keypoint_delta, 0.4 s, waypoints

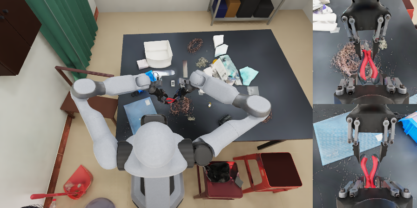R 116 1075 583, -42 91 1, 1 0 100, 29. L 71 1079 582, 57 82 -2, -3 0 -100, 50. Camera 1231, -1 89 46, 100 1 0

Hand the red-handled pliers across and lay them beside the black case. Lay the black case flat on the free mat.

R500500500500500529500500471 L500500500501500534499500465
